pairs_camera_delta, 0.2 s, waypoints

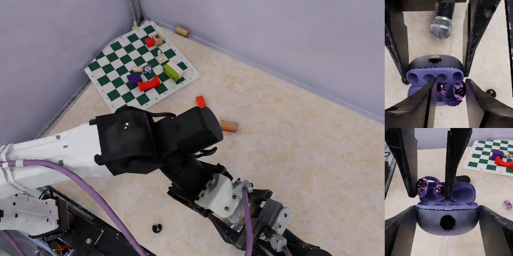R 54 155 527, -81 -57 12, 58 -74 34, 65. L 28 148 506, 56 68 47, -58 73 -35, 29. Camera 753, 1 -40 -92

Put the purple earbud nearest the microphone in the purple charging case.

R: position x=+0 y=-1 z=+0 grip=-41 | L: position x=+6 y=+2 z=+0 rotation rx=+0.1 ry=+2.1 rz=-0.8 grip=-29
